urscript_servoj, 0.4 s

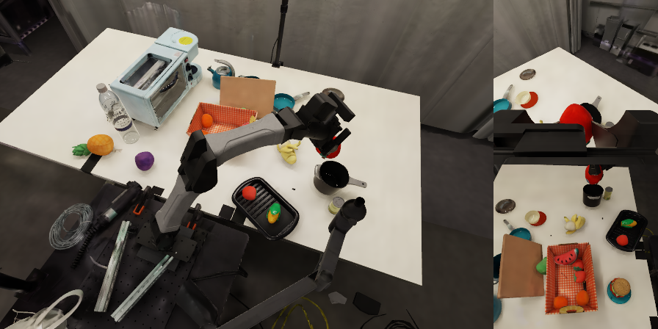R joints -43 125 121 -31 2 2, 430 -407 240, 57 -58 -58, -72 -70 0, 60. Camera -144 -339 918, 51 19 -84, 34 -94 0
servoj([-0.7512, 2.1740, 2.1035, -0.5464, 0.0346, 0.0304])
rq_move(48)

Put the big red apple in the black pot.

servoj([-0.8188, 2.2865, 2.1824, -0.4771, 0.0146, 0.0072])
rq_move(68)
